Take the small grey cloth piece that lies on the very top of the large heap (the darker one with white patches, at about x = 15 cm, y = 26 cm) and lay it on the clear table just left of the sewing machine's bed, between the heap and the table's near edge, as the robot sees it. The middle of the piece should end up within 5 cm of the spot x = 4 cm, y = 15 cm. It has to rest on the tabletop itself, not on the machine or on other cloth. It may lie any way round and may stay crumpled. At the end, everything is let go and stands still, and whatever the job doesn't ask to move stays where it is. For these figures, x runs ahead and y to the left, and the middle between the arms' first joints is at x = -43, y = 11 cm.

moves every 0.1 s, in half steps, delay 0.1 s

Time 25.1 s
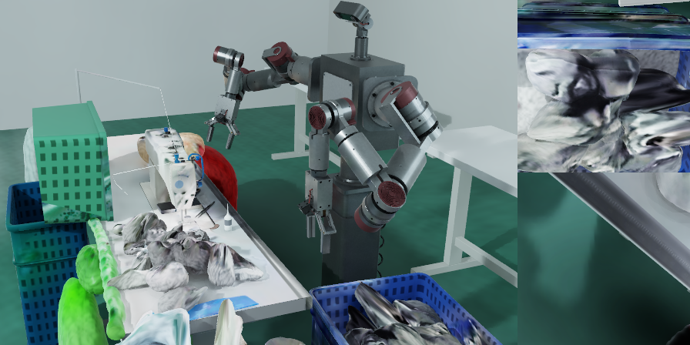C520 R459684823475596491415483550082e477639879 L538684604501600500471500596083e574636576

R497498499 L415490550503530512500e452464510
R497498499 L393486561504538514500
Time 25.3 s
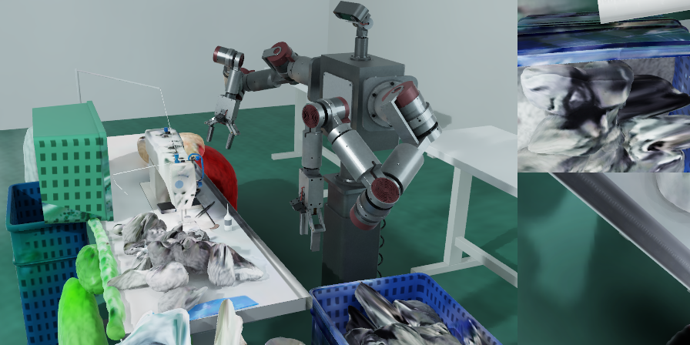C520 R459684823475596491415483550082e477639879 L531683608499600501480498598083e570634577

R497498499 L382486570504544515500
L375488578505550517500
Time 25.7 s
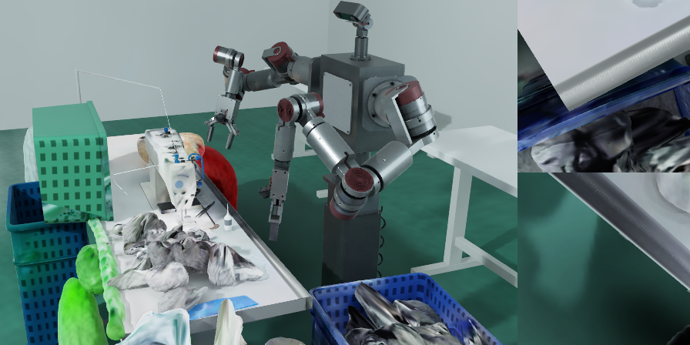C520 R459684823475596491415483550082e477639879 L507681622490599507517495598083e557630585

L376494575505556522500
L376498577506556519500
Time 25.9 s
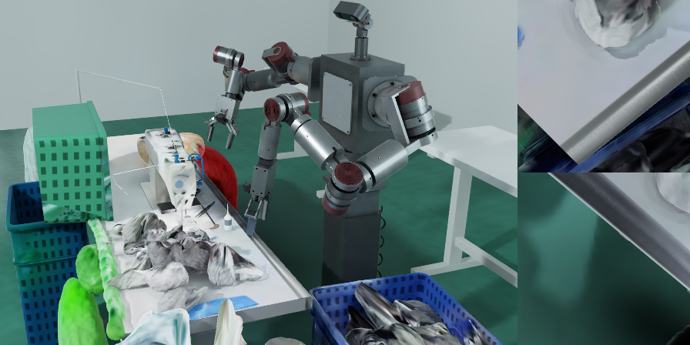C520 R459684823475596491415483550082e477639879 L494681629485598512538495592083e551628589

L376502577506554519500
L376506577505550517500
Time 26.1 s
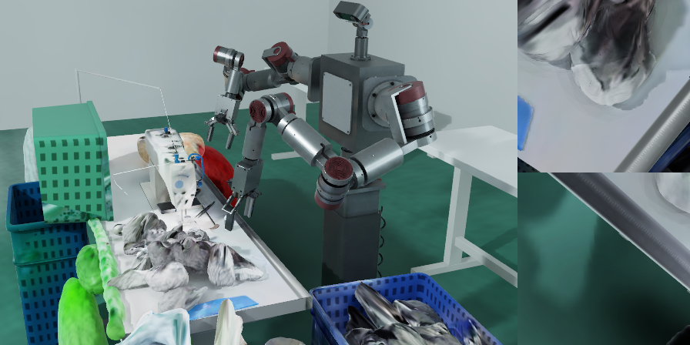C520 R459684823475596491415483550082e477639879 L482682637481597517558497582083e546626595

L381510577504544515500
L392510573506538513500
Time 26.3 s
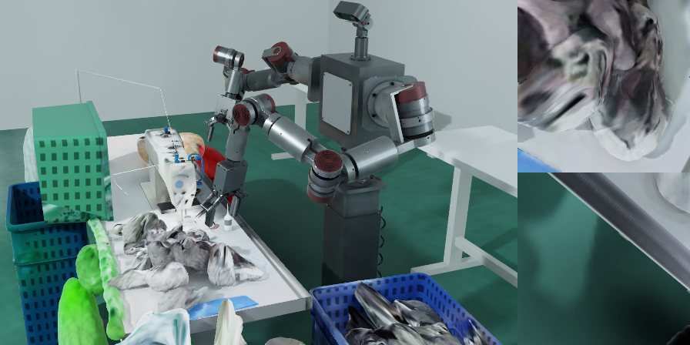C520 R459684823475596491415483550082e477639879 L469683644479595522572500569083e541624602

L404510565505532511500
L432506549504522509500
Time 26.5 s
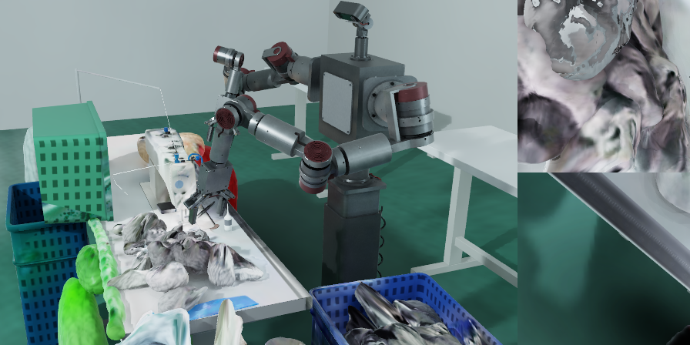C520 R459684823475596491415483550082e477639879 L458685650479594527581502558083e536620610

L457500536502514506500
L479500518501506502500
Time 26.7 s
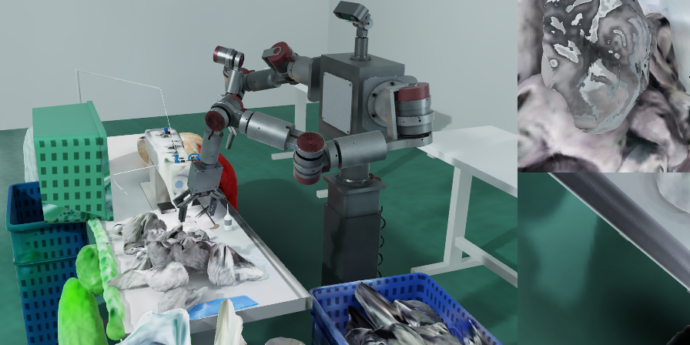C520 R459684823475596491415483550082e477639879 L452686655478593529585504552083e533617617

L493496509
L499498503
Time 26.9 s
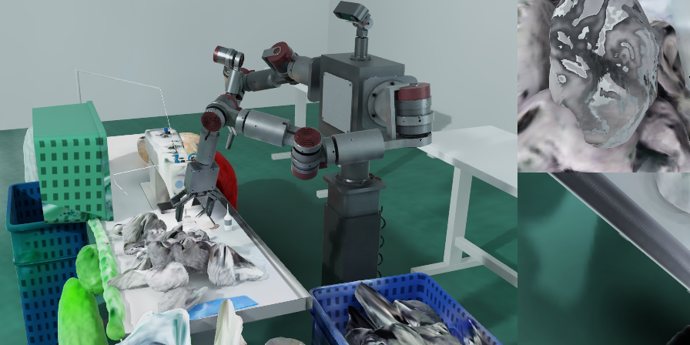C520 R459684823475596491415483550082e477639879 L451686656478593530586504551083e531616620

hold
hold
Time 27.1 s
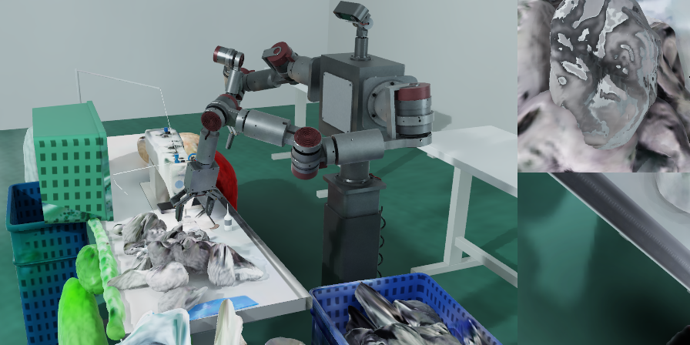C520 R459684823475596491415483550082e477639879 L451686656478593530586504551083e531616620

hold
hold
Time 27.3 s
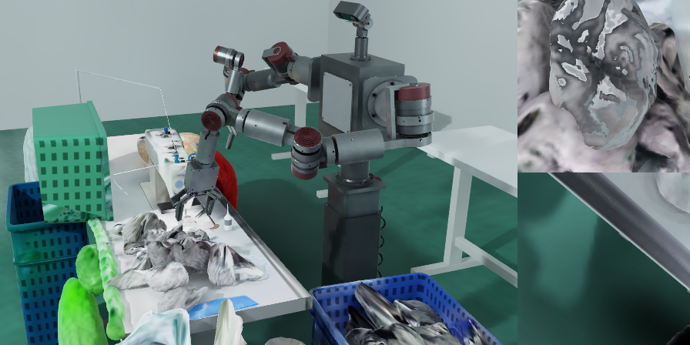C520 R459684823475596491415483550082e477639879 L451686656478593530586504550083e531616620

L496512506
L495528513502498499500
L496552515
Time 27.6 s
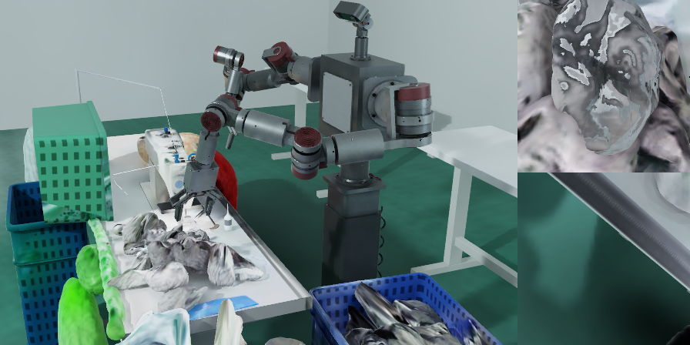C520 R459684823475596491415483550082e477639879 L450687657478593530586504551083e531616621

L497572514502496499500
L501560508
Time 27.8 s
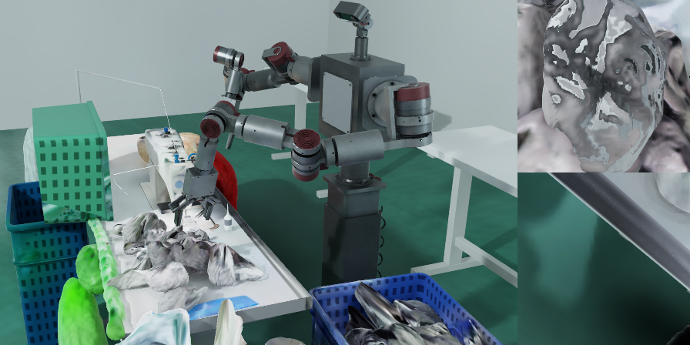C520 R459684823475596491415483550082e477639879 L449693659477593531585504552083e532619623

L503542503
L503528501
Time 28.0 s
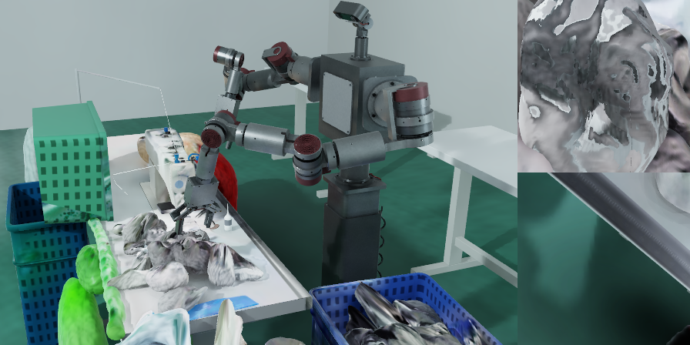C520 R459684823475596491415483550082e477639879 L449698659477593531585503553083e532622623

L503524501
L506524504
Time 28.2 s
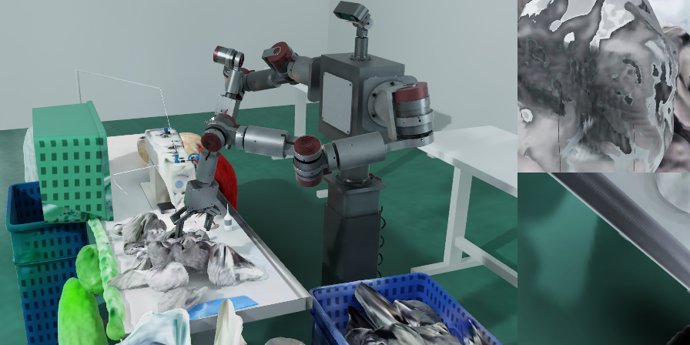C520 R459684823475596491415483550082e477639879 L449701659477592531585503553083e532623624

L509522507
L508518503
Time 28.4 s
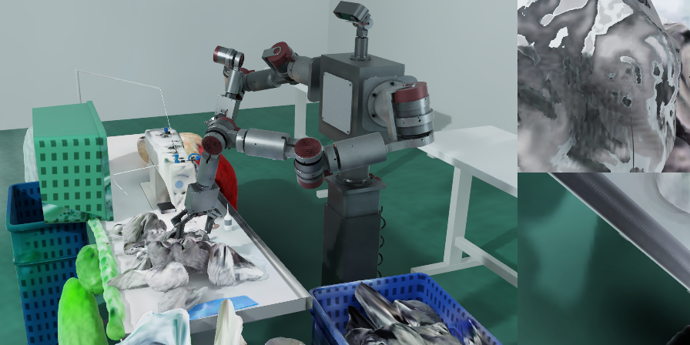C520 R459684823475596491415483550082e477639879 L450703660478593531585503553083e533624623

L504516500
L503508501500500500495
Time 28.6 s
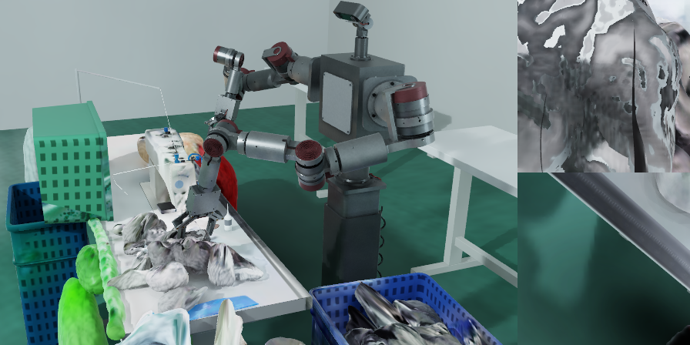C520 R459684823475596491415483550082e477639879 L451705660478593531585503553083e533626623

L502500499500502500495
L500498500500500500489
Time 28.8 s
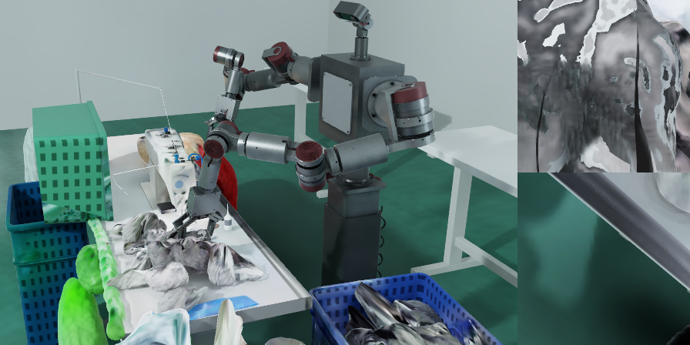C520 R459684823475596491415483550082e477639879 L451706660478593531585503552081e534626623

L500498500500500500489
L500498500500500500489
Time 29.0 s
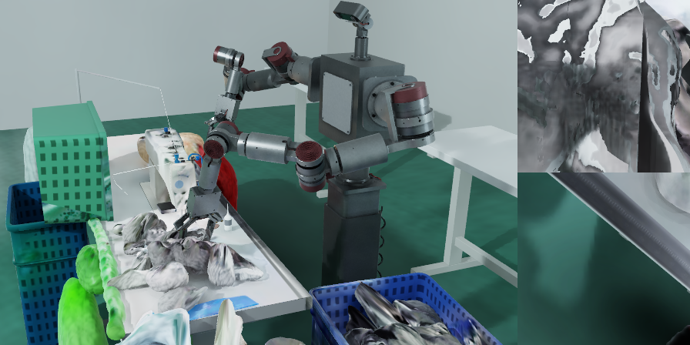C520 R459684823475596491415483550082e477639879 L451706660478593531585503553074e534626623

L500498500500500500489
L500498500500500500489
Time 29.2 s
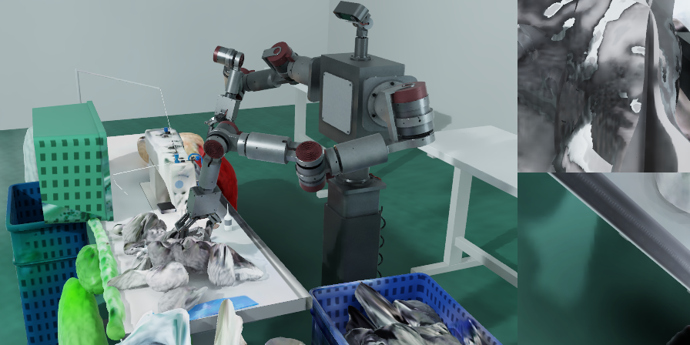C520 R459684823475596491415483550082e477639879 L451706660478593530585503553066e534626623

L500498500500500500489
L502498499500500500489
